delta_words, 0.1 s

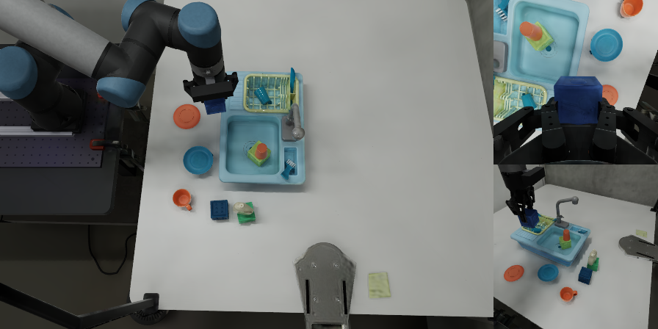R -89 801 431, 0 100 0, -98 0 -18, 42. Camera 1095, 0 96 29, 100 0 0

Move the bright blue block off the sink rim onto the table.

R down 3 near 5 cw 1 close 40
